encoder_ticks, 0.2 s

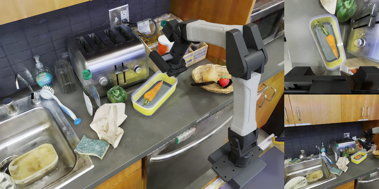R joints -4 108 89 -56 -10 -95, 420 -47 129, 27 15 -95, 96 2 27, 50. Camera -169 530 799, 58 -41 -71, -58 -82 0
1998,3279,3060,1415,1939,964,50

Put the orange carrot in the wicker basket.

2076,3280,3047,1424,1968,923,51
